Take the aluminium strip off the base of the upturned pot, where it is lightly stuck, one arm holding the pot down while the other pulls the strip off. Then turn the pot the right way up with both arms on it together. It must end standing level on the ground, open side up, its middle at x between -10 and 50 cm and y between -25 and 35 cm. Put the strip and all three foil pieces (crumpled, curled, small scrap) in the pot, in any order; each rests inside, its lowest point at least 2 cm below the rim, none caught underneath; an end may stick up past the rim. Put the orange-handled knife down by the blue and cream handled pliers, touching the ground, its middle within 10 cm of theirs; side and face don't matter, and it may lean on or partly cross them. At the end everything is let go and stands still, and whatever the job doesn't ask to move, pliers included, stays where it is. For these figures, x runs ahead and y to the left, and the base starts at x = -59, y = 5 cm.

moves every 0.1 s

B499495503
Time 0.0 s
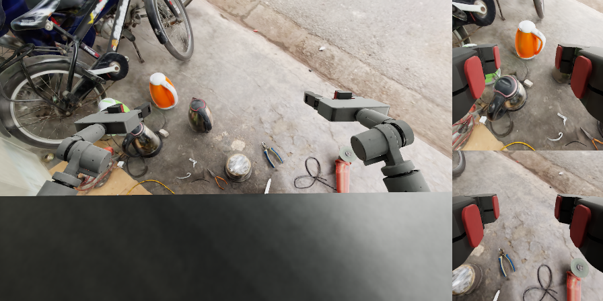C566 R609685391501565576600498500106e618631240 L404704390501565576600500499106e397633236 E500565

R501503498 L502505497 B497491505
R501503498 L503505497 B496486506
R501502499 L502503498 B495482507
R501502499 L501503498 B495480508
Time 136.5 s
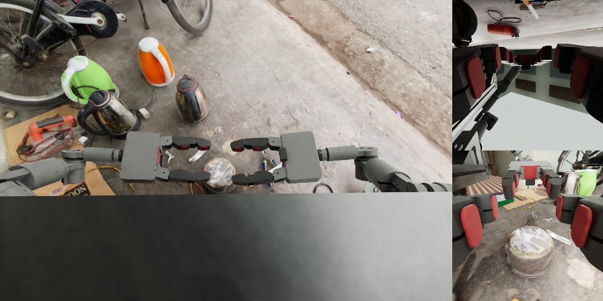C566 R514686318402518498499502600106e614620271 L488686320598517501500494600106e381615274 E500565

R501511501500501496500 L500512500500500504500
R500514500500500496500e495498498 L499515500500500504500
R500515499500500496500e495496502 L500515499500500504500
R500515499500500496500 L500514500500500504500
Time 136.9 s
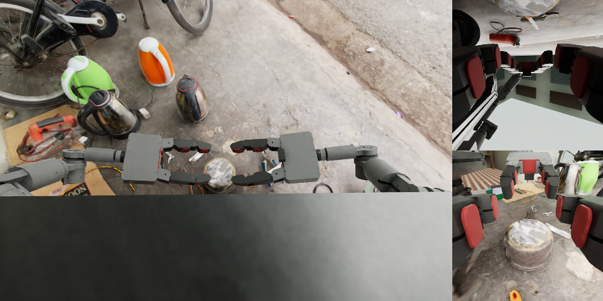C566 R515691319403524499499501600106e613621269 L487692320597524501500494600106e380616272 E500565

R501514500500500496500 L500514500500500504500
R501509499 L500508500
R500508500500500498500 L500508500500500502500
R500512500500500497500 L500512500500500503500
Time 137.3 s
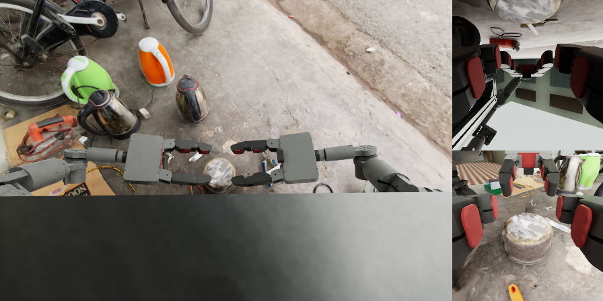C566 R515695319404528499499501600106e612621269 L488696320596527501500495600106e380616272 E500565

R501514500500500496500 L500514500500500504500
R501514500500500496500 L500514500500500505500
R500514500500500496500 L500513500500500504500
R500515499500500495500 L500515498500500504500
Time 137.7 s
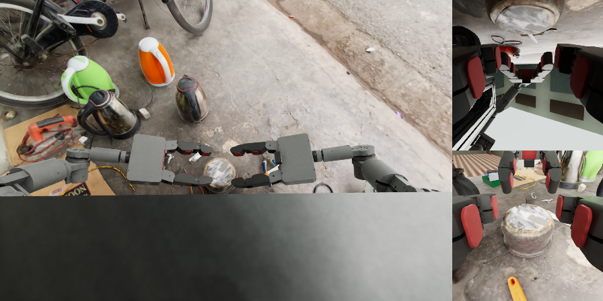C566 R515701319406533499499501600106e612621268 L488701321595532501500495600106e379616272 E500565

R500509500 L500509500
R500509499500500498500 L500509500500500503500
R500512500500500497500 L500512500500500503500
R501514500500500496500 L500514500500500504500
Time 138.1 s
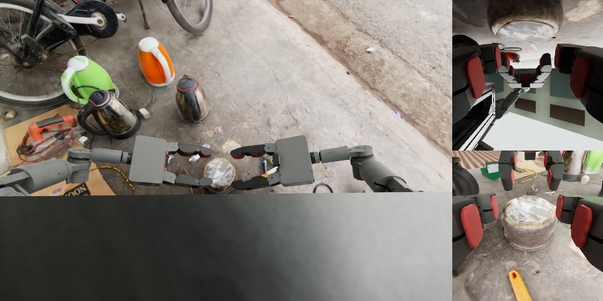C566 R515706319408538499499501600106e611622267 L487707320593538501501495600106e379616271 E500565

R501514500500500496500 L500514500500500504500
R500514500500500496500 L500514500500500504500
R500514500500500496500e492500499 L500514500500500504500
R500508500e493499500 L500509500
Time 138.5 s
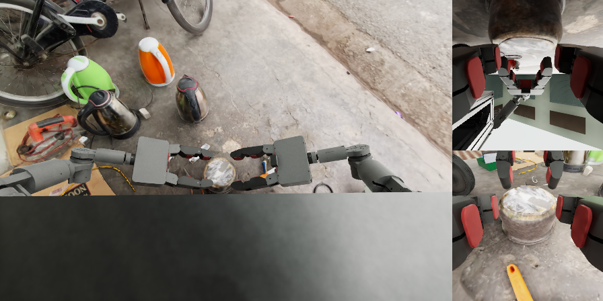C566 R516712319410543499499501600106e609622267 L488712321591542501500496600106e380617271 E500565

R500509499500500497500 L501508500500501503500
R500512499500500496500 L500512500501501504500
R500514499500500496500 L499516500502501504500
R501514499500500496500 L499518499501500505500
